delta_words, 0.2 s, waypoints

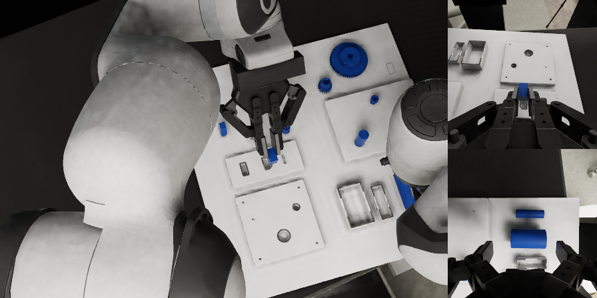R 279 947 257, 20 98 5, 27 -1 -96, 85. L 67 941 309, 17 72 -67, -95 -5 -30, 12. Camera 1017, 0 95 30, 100 0 0

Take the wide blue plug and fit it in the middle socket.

R right 2 down 3 near 7 tipaway 1 cw 2 close 1 L left 2 down 7 away 4 cw 1 tipright 1 close 12
